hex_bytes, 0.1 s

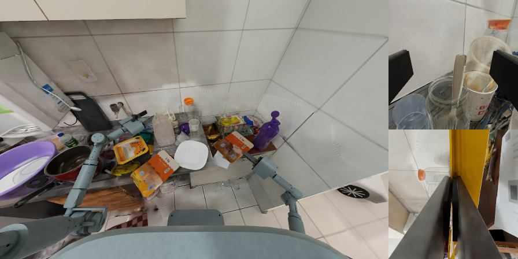R 340 654 388, -63 -1 78, 2 100 3, 2. L -327 488 607, 62 1 78, 78 0 -62, 87. Base. Camera 680, -1 73 69, 100 1 0

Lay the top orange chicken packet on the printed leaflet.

8368DE8237F782282AFFF800800800800800800000800800800
